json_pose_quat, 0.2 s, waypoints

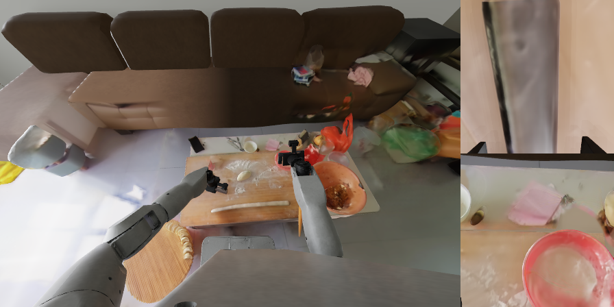R 592 -282 709, 78 -6 -62, 2 -99 12, 89. L 467 153 461, -7 -18 -98, -94 33 1, 53. Base. Camera 158 59 1437, 52 -1 -86, -1 -100 0
{"right": {"position": [0.592, -0.282, 0.709], "rotation": [0.048, 0.901, 0.033, 0.431], "gripper": 0.089}, "left": {"position": [0.467, 0.153, 0.461], "rotation": [0.082, 0.576, -0.812, 0.054], "gripper": 0.053}, "base": [0.000, 0.000, 0.000]}

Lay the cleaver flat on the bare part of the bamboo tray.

{"left": {"position": [0.468, 0.154, 0.457], "gripper": 0.054}}
